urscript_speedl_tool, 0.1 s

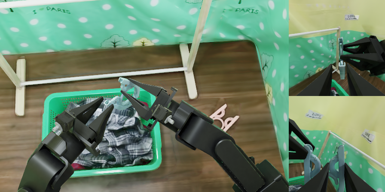R -32 701 318, -84 -15 52, 53 -41 74, 27. L -84 697 275, 61 2 79, 79 -5 -61, 26. Camera 1156, 0 92 39, 100 0 0

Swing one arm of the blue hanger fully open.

speedl(in_tool([0.000, 0.000, 0.000, 0.00, 0.00, 0.00]), a=5) # right
rq_move(255) # right
speedl(in_tool([0.004, -0.002, -0.002, 0.00, 0.00, 0.00]), a=5) # left
rq_move(211) # left
